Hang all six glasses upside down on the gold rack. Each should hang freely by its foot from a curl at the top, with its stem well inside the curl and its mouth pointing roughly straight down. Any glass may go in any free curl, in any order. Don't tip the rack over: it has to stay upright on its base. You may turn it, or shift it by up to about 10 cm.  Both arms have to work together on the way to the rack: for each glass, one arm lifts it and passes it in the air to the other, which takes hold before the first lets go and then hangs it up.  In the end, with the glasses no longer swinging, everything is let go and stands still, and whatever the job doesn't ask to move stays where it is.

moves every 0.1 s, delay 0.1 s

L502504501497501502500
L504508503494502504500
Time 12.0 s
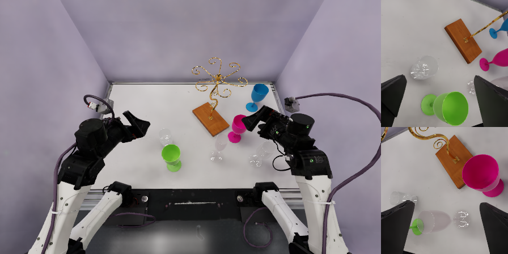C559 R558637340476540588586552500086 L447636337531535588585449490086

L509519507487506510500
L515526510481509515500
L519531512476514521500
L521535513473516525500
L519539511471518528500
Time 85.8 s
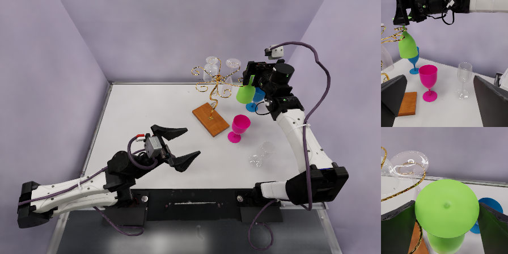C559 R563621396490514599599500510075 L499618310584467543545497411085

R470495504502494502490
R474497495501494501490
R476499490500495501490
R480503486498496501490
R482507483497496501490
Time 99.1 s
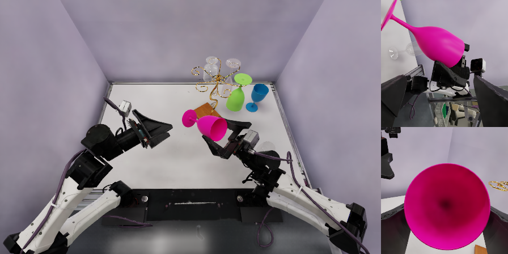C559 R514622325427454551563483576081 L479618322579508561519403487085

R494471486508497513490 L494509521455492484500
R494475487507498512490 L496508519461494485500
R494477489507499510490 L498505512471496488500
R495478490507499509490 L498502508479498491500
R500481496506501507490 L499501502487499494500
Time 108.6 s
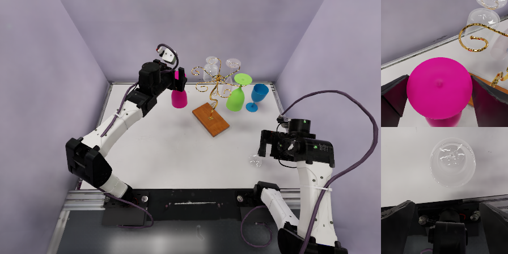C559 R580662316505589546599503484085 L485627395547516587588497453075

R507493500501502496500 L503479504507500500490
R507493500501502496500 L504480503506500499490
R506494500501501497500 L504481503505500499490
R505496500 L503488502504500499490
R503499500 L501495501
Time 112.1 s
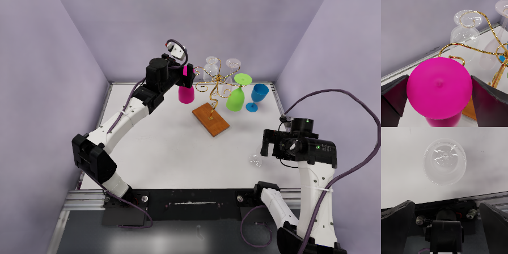C559 R582660316509588547598500482085 L496620395552511584585500447075

R499509506 L529504504498504501490
R499518513 L527504505499503502490
R499516513 L524503509499503503490
R499508511 L523502511500502503490
R499498509504500499500 L515502516
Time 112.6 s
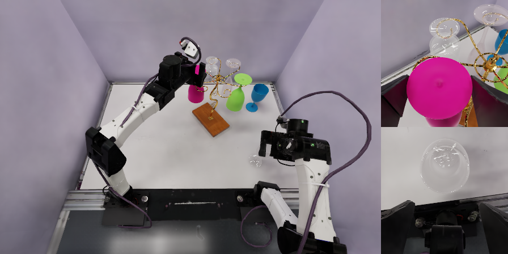C559 R582666317508590544598500481085 L509621397558513581581500442075

R499496506504500499500 L509504520499499503490
R499497504 L500505524499497504490
R500497503 L493504527498495504490
R501504505 L488504524498495504490
R502511507 L485505522498494505490
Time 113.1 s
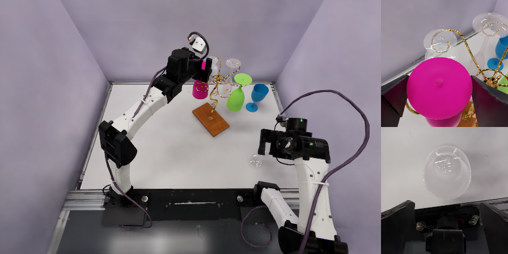C559 R582665319508588546598501482085 L513621404557515581582501442075

R504521511 L481505521498494505490
R505526515 L481505520498494504490
R506526518 L483508519499495503490
R507524520 L484512518499496502490
R506519519 L481495510502497498490
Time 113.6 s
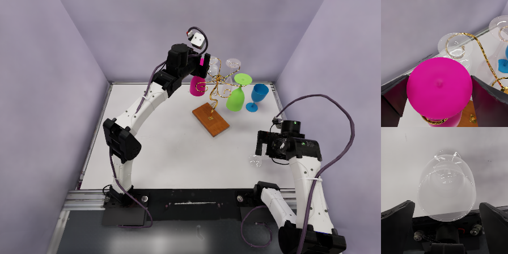C559 R582675322508589545598501482085 L510621409553517583584502445075

R506515516502499499500 L478476502505497495490
R503507512 L477476499505498494490
R501502508502500499500 L476477497506498494490
R501500505 L477478492506499494490
R501500502 L480477490506499494490
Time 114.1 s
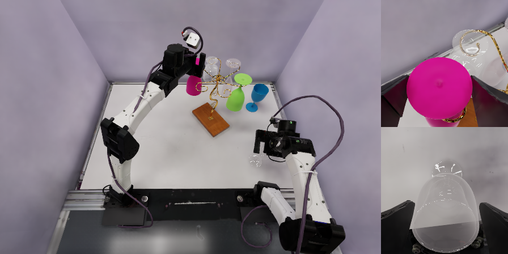C559 R583679326508588546598501481085 L505622411551517584586501448075

R501501501500500499468 L488478484506500494490
R501501500500500500468 L495479481506500495490
R501501500499500500477 L498481480505500495490
R501501499499500500483 L499482481505500495490
R500501499499500500483 L503482482506502495490
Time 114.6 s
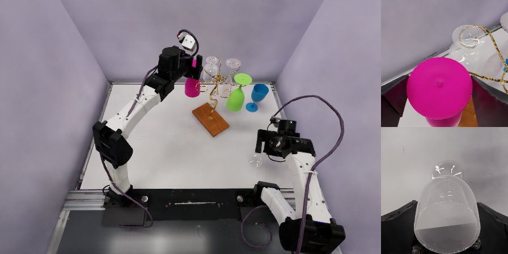C559 R583679326508588547598500481071 L503621406552515584585500448075

R500501499499500500483 L507483483506505495490
L507492491504504497490
L506502499501503500490
L504502500
L503502500
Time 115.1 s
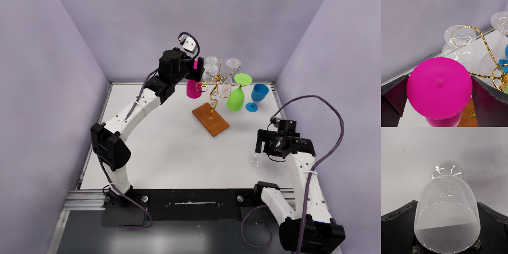C559 R583679326508588547598500481071 L504621404554512583584500446075

L504502499
L503502499
L503502499
L503502499
L503502500
L502502500
L502502501
L501502501
hold
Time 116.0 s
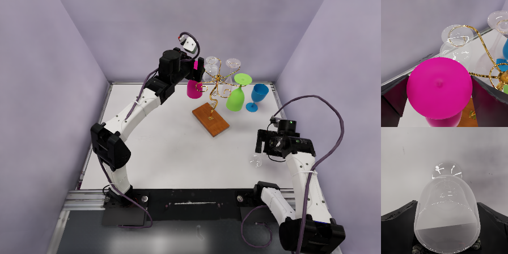C559 R583679326508588547598500481071 L505621403555512583583500445075

L501502501
L500502501
L500502501
L500502501
L500502500
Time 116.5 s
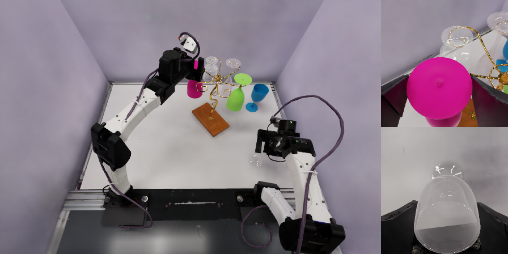C559 R583679326508588547598500481071 L505620404555512583583500445075

hold
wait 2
R499492500500499500490 L499505500
R497484500501498500490 L500508500498499500490
R489471503508495500490 L499509500
R481458505514491501490 L499505499498499501490
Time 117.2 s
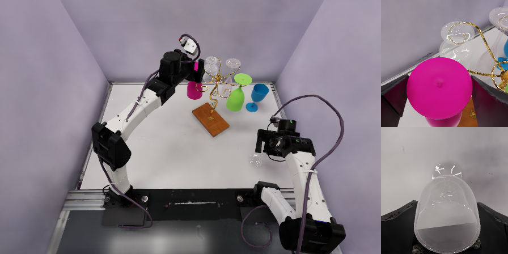C559 R583679326508589546598500482071 L505623404555513582583500444075

R467448511526485504490 L499503499
R456440515536481507490
R445438516541477512490
R437436520544474515490
R432438519543472519490 L499501499499500500514
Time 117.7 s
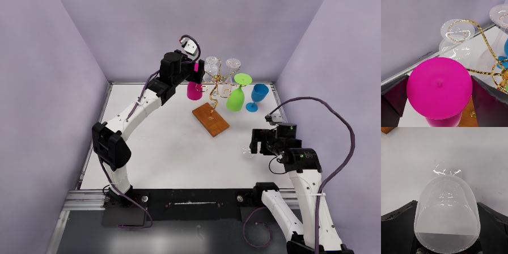C559 R570664328493571570600505504071 L506624404555514582583500444075

R429438518541470520490 L499501499499500500511
R426432514541469523490 L499492499501500499510
R424422510543469525490 L498483498503499497500
R422414504543468528490 L495471493503498494500
R422409497543468530490 L491459488504497491500
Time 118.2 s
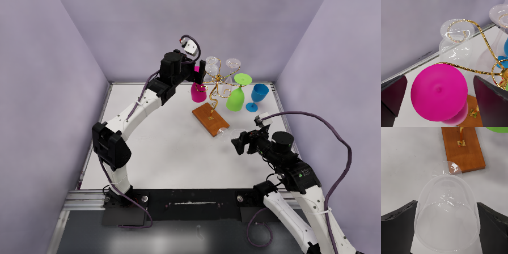C559 R545651332453535581588515545071 L506624404555514582583500444085

R426408491541470532490 L479456472499494484500
R430409485538471532490 L466454456494491477500
R440417482532474530490 L452459437488487470500
R451423479528477528490 L445468427485485465500
R465432479523482524490 L444482425483484461500
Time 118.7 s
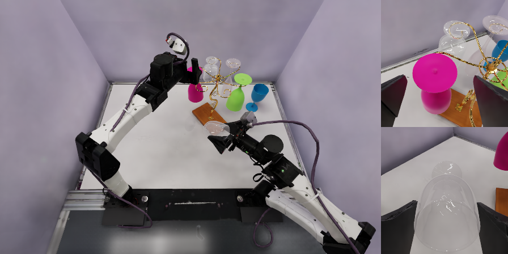C559 R517635330422495563562515577071 L497615392550510586586482452085

R476440478520485521490 L446495427481484459500
R488449481516490517490 L451505430481485456500
R497458485513494514490 L454510431482486453500
R501466488510496511490 L460516432483490451500
R502471490508497509490 L465518433485493449500
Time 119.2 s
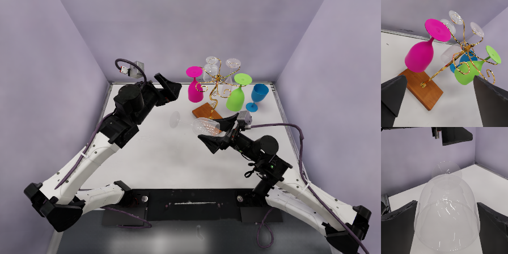C559 R509625327417478551549513586071 L477613362539506592572436473085

R502474490507497508490 L475521439485498448500
R502476490507497507490 L484523444485502448500
R502478491507497506490 L496521455485507450500
R502483494505498505490 L503517462486510453500
R501489497503499503490 L510511474487511459500
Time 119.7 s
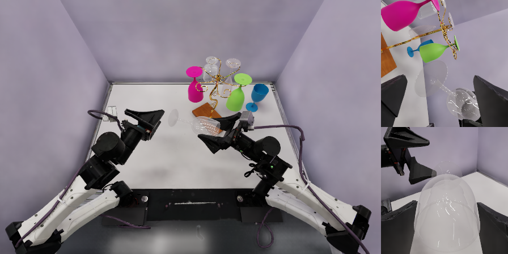C559 R508621325417472548547511588071 L469622336543498590524404487085

R501493498 L513507481488511465500
R501496500 L511499488490508472500
R501498500 L509496492493507477500
L504494496496504484500
R501498500 L501495498498502490500
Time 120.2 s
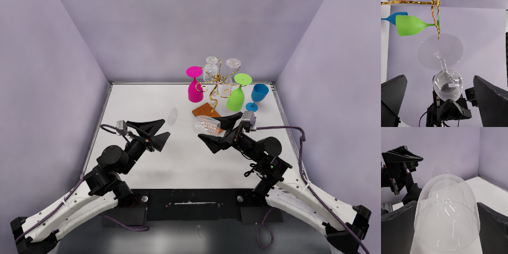C559 R508620325417469547546510588071 L474627329552495585490400500085

L500495499499501494500
L500496499500501496500
L500497499500501496500
L500497499500501497500
L500498499
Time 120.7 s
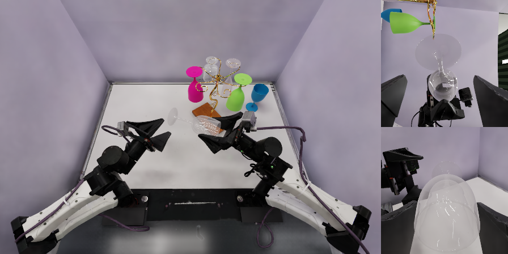C559 R508619324417469547546510588071 L474626329552493585484401502085

hold
hold
hold
hold
hold
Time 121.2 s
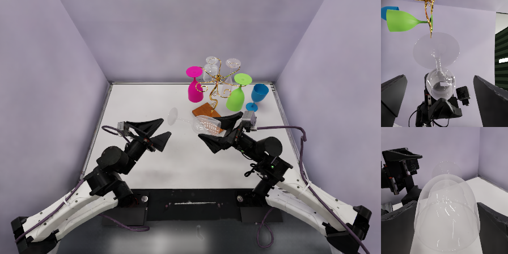C559 R508619324417469547546510588071 L474625329553492584483402502085

hold
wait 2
L501503506500499499500
L502506511499498499500
L503506510
L502504509
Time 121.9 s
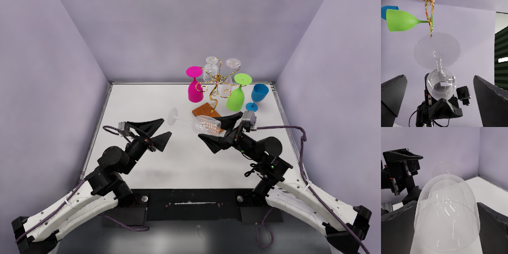C559 R508619324417470547546510588071 L474626329553492585482402502085

L501500504
L499498503
L499499503
L499499503
L502493506501499498500
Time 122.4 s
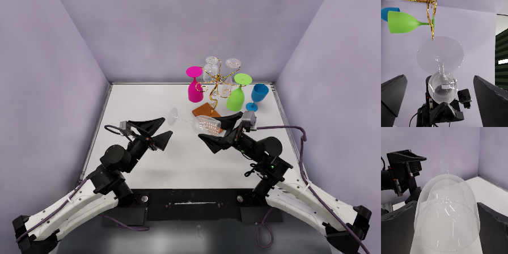C559 R508619324417470547546510588071 L475627331552492585482402502085

L504487510502499497500
L508486516502500497500
L510485519502500497500
L511480517503501497500
L511475514504501496500
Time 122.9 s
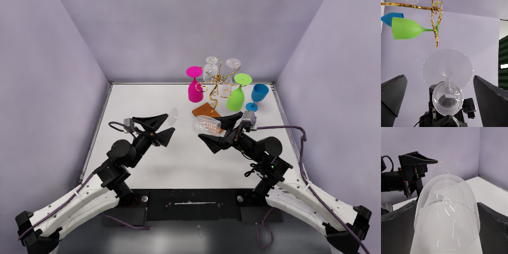C559 R509619325417470547546511588071 L477629337551495586483402504085

L509473511505502496500
R499499498 L507475509505501496500
R499499498 L504483505504501497500
R499499498 L502490501502501498500
R499499498 L500491499
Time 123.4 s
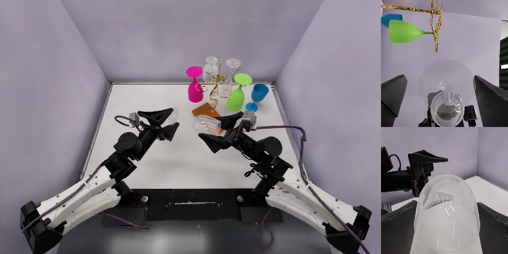C559 R509620325418470548547511588071 L481629342552495586483402505085

R499499498 L500493499
L499493499501500499469
L499493500501500499469
L499495500501500500477
R501497500 L500497499500500501485
